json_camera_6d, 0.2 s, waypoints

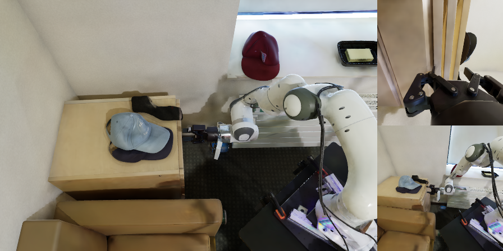R -29 46 1374, -100 4 -1, -1 -48 -88, 89. Camera 1196, 0 -46 -89
{"arm": {"position": [-0.029, 0.046, 1.374], "rotation": [0.039, 0.878, -0.477, -0.011, -0.477, -0.879], "gripper": 0.089}}

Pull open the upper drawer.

{"arm": {"position": [-0.032, 0.053, 1.383], "rotation": [0.057, 0.885, -0.462, 0.000, -0.463, -0.886], "gripper": 0.088}}
